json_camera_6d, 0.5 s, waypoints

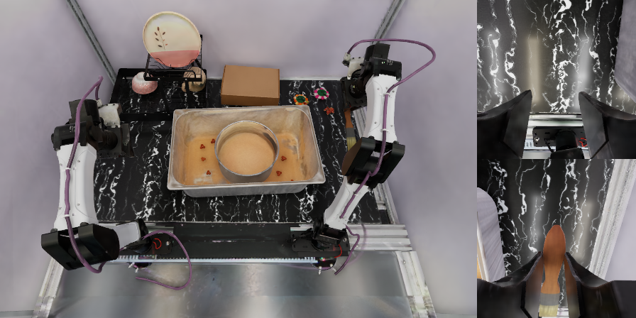R 381 -180 908, 2 3 100, 99 -12 -1, 23. L -370 -19 831, 1 -1 100, 100 -6 -1, 54. Camera 937, 0 -48 -88
{"right": {"position": [0.381, -0.180, 0.908], "rotation": [-0.121, -0.992, 0.034, 0.993, -0.122, -0.011], "gripper": 0.023}, "left": {"position": [-0.370, -0.019, 0.831], "rotation": [-0.055, -0.998, -0.014, 0.998, -0.055, -0.006], "gripper": 0.054}}

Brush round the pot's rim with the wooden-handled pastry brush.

{"right": {"position": [0.255, -0.253, 0.893], "rotation": [-0.166, -0.962, -0.217, 0.983, -0.178, 0.041], "gripper": 0.000}, "left": {"position": [-0.370, -0.019, 0.831], "rotation": [-0.057, -0.998, -0.016, 0.998, -0.057, -0.005], "gripper": 0.054}}
